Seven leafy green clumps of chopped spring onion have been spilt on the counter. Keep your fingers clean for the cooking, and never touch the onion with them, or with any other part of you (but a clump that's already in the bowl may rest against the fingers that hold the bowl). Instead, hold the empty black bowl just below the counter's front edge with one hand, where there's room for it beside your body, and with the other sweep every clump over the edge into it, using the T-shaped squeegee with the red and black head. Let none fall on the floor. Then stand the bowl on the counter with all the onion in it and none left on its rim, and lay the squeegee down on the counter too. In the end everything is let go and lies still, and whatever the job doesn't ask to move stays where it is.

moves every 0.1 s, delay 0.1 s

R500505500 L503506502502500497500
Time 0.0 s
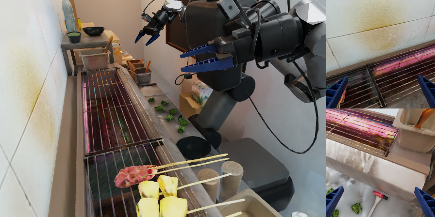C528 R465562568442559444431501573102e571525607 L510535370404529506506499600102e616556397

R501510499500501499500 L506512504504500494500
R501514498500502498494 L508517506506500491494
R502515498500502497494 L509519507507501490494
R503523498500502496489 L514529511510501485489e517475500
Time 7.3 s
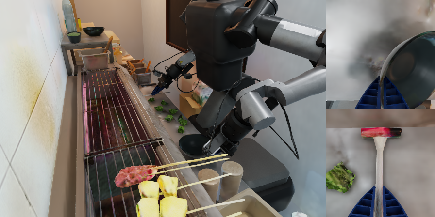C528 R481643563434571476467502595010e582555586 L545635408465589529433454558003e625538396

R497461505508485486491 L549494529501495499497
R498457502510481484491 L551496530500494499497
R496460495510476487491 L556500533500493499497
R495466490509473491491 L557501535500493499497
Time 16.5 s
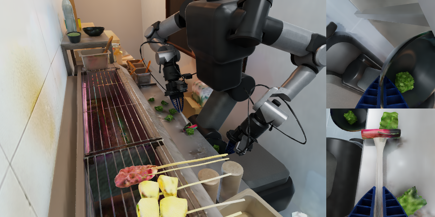C528 R521634486521587455409500458010e488554577 L573663438458589517417455533003e640550444

hold
hold
R491498494501495501491
R482496488503490502491
R478492470505482505491
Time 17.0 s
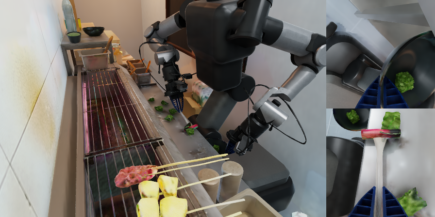C528 R519633484524588459413502451010e485553570 L573663438458589517417455533003e640550444

R483489457507476507491
R490489449506472508491e483495418
R494491449505471508491e494494420
R500494452502473505491
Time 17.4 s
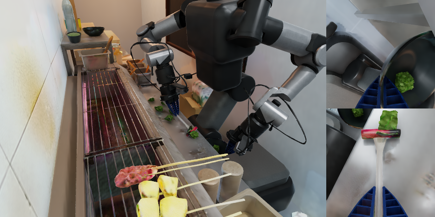C528 R516630467529593479438501422010e478550545 L573663438458589517417455533003e640550444

R502496455500474503491
R512499468501484501491
R522499477500495501491
R529500485
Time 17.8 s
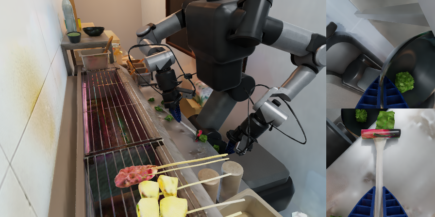C528 R520629453531594486458500409010e480549524 L573663438458589517417455533003e640550444

R530500486e509496476
R532500486e509494475
R529500487
R517488492
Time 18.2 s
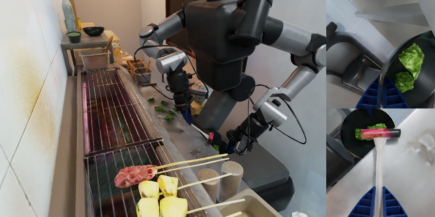C528 R533629448531594486458500409010e483547516 L573663438458589517417455533003e640550444

R506476497
R486475512500502500491
R471481526500503500491e476480530
R459490541501507501491e472482548
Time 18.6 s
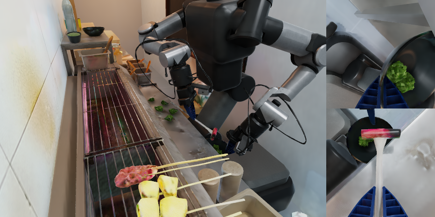C528 R529621452531594486457500410010e480544521 L573663438458589517417455533003e640550444

R456494549500509502491
R456498554501509501491
R457498554501509501491
R457498554500510501491
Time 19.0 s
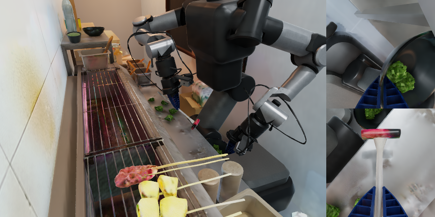C528 R512619473527595483446500416010e473537544 L573663438458589517417455533003e640550444

R458500554500510500491
R458501554501510499491
R456501554501511500491e517490563
R460498548502510502491e518490551
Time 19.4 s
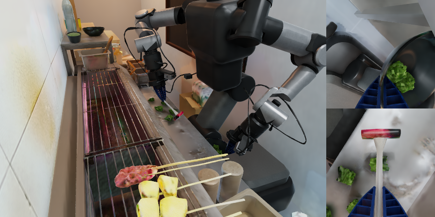C528 R494619494524595479436500423010e475531568 L573663438458589517417455533003e640550444

R468497544503509503491
R476496532503506504491
R481497525504505504491
R491507511503503503491
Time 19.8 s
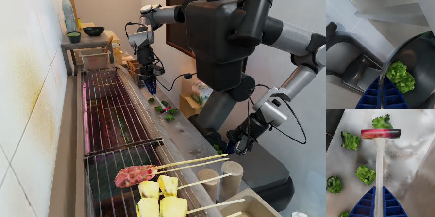C528 R484618509517597482429500430010e479528581 L573663438458589517417455533003e640550444

R497518503502501502491
R503522499
R503520500
R507513495e501515496
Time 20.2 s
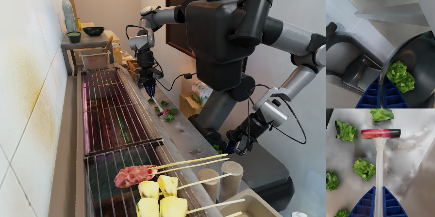C528 R483624509515597484428499430010e480530580 L573663438458589517417455533003e640550444

R511508491e500515495
R518504485498503498491
R524503483498506498491
R533501476498507498491
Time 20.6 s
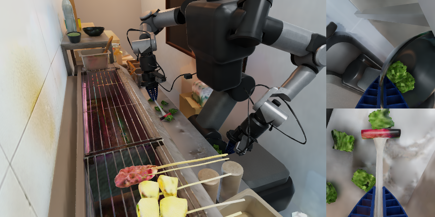C528 R489627504515597482424499435010e479536576 L573663438458589517417455533003e640550444

R540501470499506498491
R542501464500504499491
R540500460500502499491
R533498456499497499491
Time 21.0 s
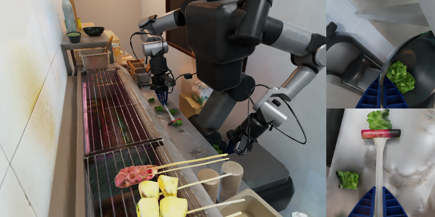C528 R504627490515597480419500441010e478544565 L573663438458589517417455533003e640550444

R526499456499493500491
R515500464500491501491
R510500472500490500491
R503501485500494500491e495491479
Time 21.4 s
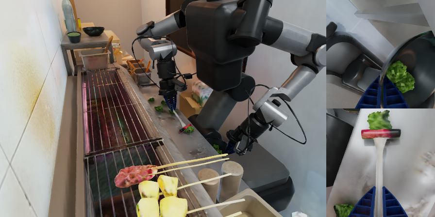C528 R512627476518597481427500432010e476549549 L573663438458589517417455533003e640550444

R500501495e496491491
R497501501
hold
hold
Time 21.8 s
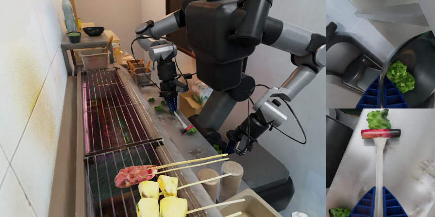C528 R512627474518597482428500431010e476547544 L573663438458589517417455533003e640550444

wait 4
R503500490500495500491
R506500479500489500491
R506500471499484499491
R504502469498481498491e501491465
R508502468499482499491e504491462
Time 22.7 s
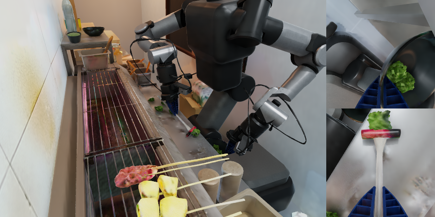C528 R514628465524596485445501417010e477547534 L573663438458589517417455533003e640550444

R512501469500484501491
R523500474500490500491
R528501481500496500491
R531501486
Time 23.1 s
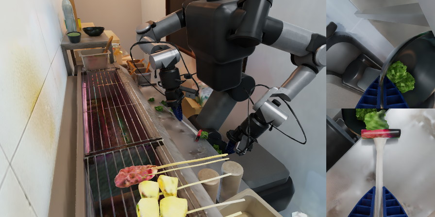C528 R522628454526596488458500409010e480545521 L573663438458589517417455533003e640550444

R532500486e511496475
R520488491e503486482
R508477496
R491477516499504499491
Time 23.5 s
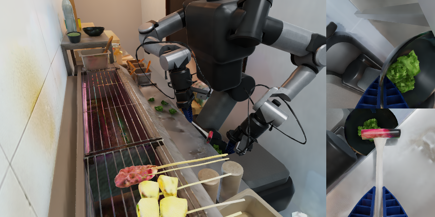C528 R530624451526596489458501409010e481543518 L573663438458589517417455533003e640550444

R481481534498508498491
R476490554499513499491
R480495562499516499491e480492572
R483499569500516498491
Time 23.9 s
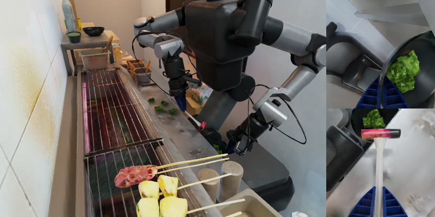C528 R521619469524595482443499418010e474538537 L573663438458589517417455533003e640550444

R483500570500516498491
R484500570500518499491
R485500571500519499491e523488591
R487500571500518498491e536481592
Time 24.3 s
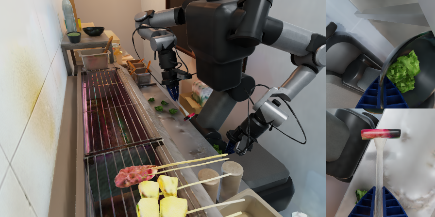C528 R514618496520595475424499435010e477531570 L573663438458589517417455533003e640550444

R486501570499519498491
R485502570499520499491
R485502571500520499491
R489501563502517499491
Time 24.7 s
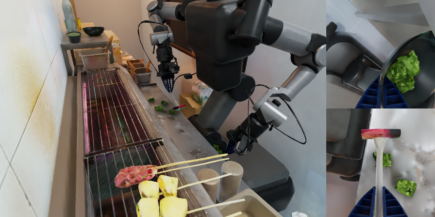C528 R507619523514594468410498457010e494517598 L573663438458589517417455533003e640550444

R491501555504516500491
R493503540503512500491
R495506530502508500491
R498514515501504500491
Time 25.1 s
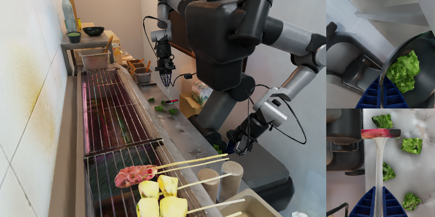C528 R504619540508595469404499473010e505504605 L573663438458589517417455533003e640550444

R501522506
R504521498
R505518497
R506511490
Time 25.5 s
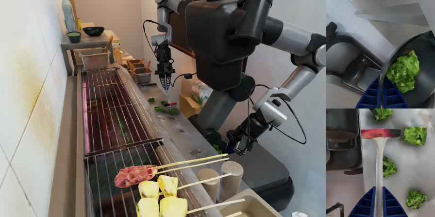C528 R503627540507595469404499474010e504509605 L573663438458589517417455533003e640550444

R508505484500501499491
R511500472499501499491e494528498
R514500465499502500491e492537496
R517499453
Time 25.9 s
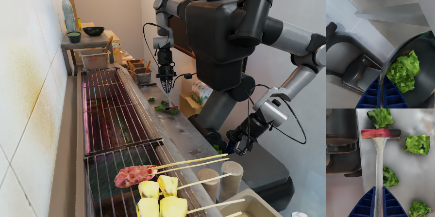C528 R506629532506595470403499477010e500520602 L573663438458589517417455533003e640550444

R519499446
R513498439498496499491
R508497438498493500491
R499498437499485501491e476549447
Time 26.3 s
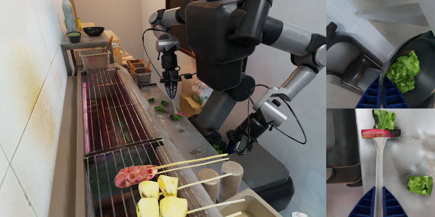C528 R512629510508595470404500473010e491540590 L573663438458589517417455533003e640550444

R496498435499478500491e475538438
R492498438498476500491
R491498444499475501491
R493499460500481501491
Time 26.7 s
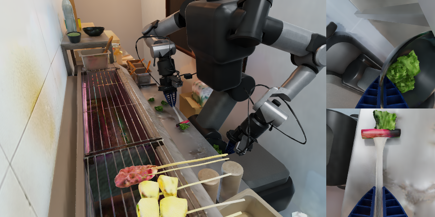C528 R511629487519595475419501442010e482551569 L573663438458589517417455533003e640550444

R495499471499487501491
R498500487500493501491
R499500496e496495493
Re497495498
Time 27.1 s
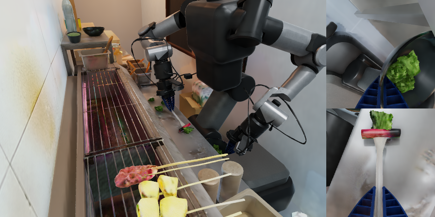C528 R510629480521595476426500433009e479551558 L573663438458589517417455533003e640550444

hold
hold
hold
R500500490500494499491
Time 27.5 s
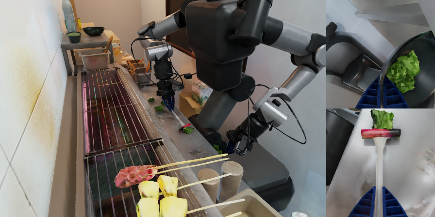C528 R509629480521595477426500433009e478550556 L573663438458589517417455533003e640550444

R500499481500488499491
R501499470500483500491
R504499466500480501491
R509499463499479501491e498491449
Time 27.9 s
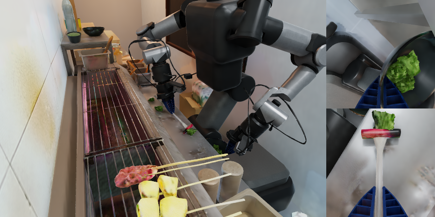C528 R511628470527595482444501417010e477550544 L573663438458589517417455533003e640550444

R514500464500479500491e502490448
R520500472500487501491
R527500480500496501491
R532500487
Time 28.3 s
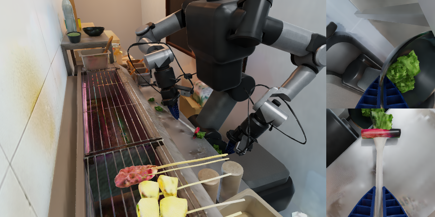C528 R518628459530595487459500409009e479548528 L573663438458589517417455533003e640550444

R532500487e507497476
R531497488e506493476
R529494489
R510482497
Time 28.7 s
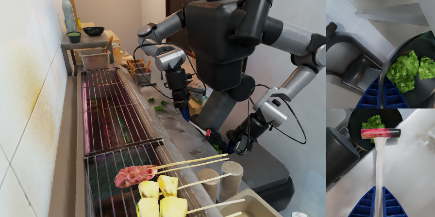C528 R531627453530595487459500409009e480546522 L573663438458589517417455533003e640550444

R491472506
R470478526499503501491e477476532
R464488544499506501491e475480553
R459496557501508501491
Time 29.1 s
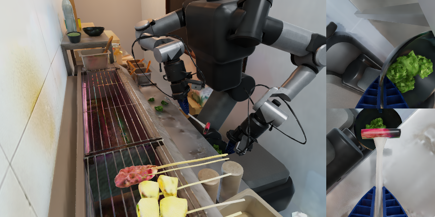C528 R522619463529595486456500410009e476541531 L573663438458589517417455533003e640550444

R461498558500509500491
R461499558500509499491
R461499559500509499491
R460499559500510500491
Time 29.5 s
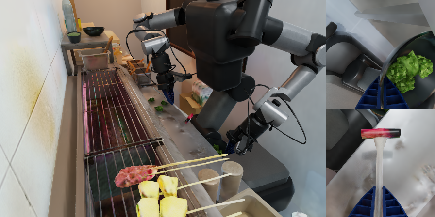C528 R506619486527595483446500416009e474534559 L573663438458589517417455533003e640550444

R460500559500510500491
R461501559500510500491e526485562
R460501560501510500491e529485556
R460501560501511500491
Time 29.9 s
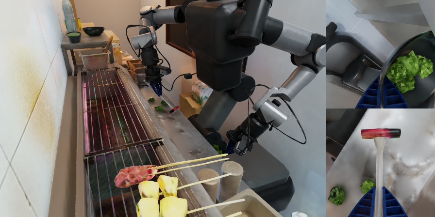C528 R490618510525595479436500423009e481526583 L573663438458589517417455533003e640550444

R458501559501511501491
R462500555503510502491
R466498550504509504491
R474496538505507504491
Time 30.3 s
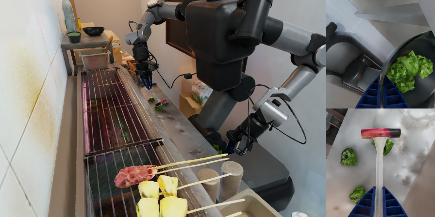C528 R475618532520596479426500432009e490518595 L573663438458589517417455533003e640550444

R480495530505506504491
R490504515504503504491e505503505
R496514506504502504491e500512501
R505519498
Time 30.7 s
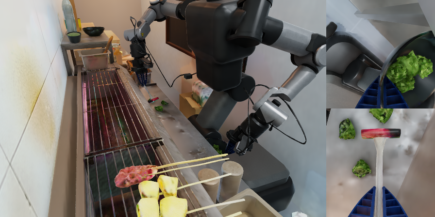C528 R469620540512598485422500437009e493517598 L573663438458589517417455533003e640550444

R505519497501499500491
R507514495
R511509490
R517505484497501498491
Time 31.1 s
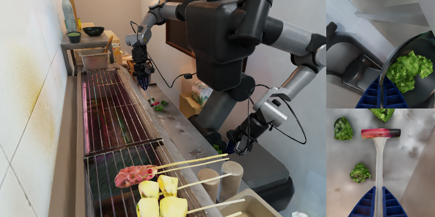C528 R472625538512598486422500437009e492521596 L573663438458589517417455533003e640550444

R522505480496502497491
R530505475496505496491
R537505468495507496491
R541503462497507497491
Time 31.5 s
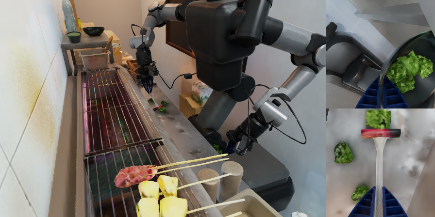C528 R481627528514597479417500444009e490526595 L573663438458589517417455533003e640550444

R543501459499506498491e495532488
R541499454499504499491e493540481
R539499452498504499491
R536498450
